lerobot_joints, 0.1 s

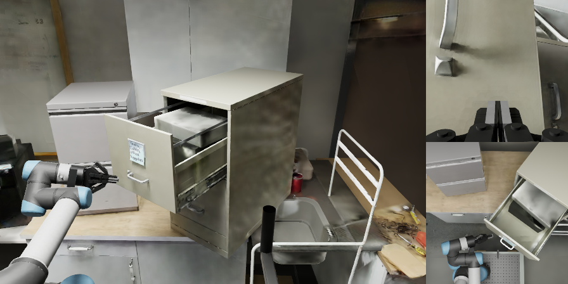R joints -178 -129 127 -128 -159 127, 261 -87 501, 26 -92 -28, -27 21 -94, 1. Camera -794 -475 1121, 92 0 -40, 0 -100 0
{"j1.pos": -177.8, "j2.pos": -129.3, "j3.pos": 127.3, "j4.pos": -127.5, "j5.pos": -158.9, "j6.pos": 126.9, "grip.pos": 2}

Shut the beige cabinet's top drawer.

{"j1.pos": -177.8, "j2.pos": -129.3, "j3.pos": 127.5, "j4.pos": -127.6, "j5.pos": -158.6, "j6.pos": 126.7, "grip.pos": 0}
